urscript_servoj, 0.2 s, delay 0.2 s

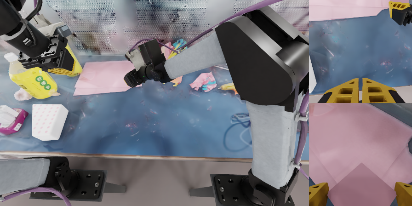R joints 40 125 79 11 -9 -6, 428 118 66, 52 64 -57, 77 -63 0, 70. L joints 4 78 82 -80 10 -1, 262 259 228, 25 -16 -95, 4 -98 18, 0. Camera -17 4 461, 59 3 -81, 3 -100 -2
servoj([0.6911, 2.1763, 1.3707, 0.1920, -0.1565, -0.1134]) # right
rq_move(64) # right
servoj([0.0688, 1.3572, 1.4312, -1.3994, 0.1780, -0.0221]) # left
rq_move(255) # left

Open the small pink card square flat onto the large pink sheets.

servoj([0.7385, 2.3273, 1.6775, 0.1347, -0.0348, -0.0114]) # right
rq_move(67) # right
servoj([0.1875, 1.3437, 1.6596, -1.4347, 0.1254, 0.1472]) # left
